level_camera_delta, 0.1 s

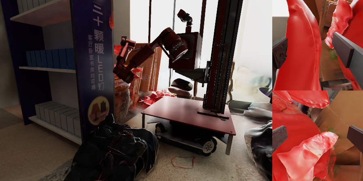R -17 -89 1507, -95 32 -1, -18 -50 84, 94. L -104 -92 1271, -4 14 99, 1 99 -14, 56. Camera 626, 0 22 98, 100 -1 0

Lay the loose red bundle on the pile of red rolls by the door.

R497500495511489509501 L500500500500500500460
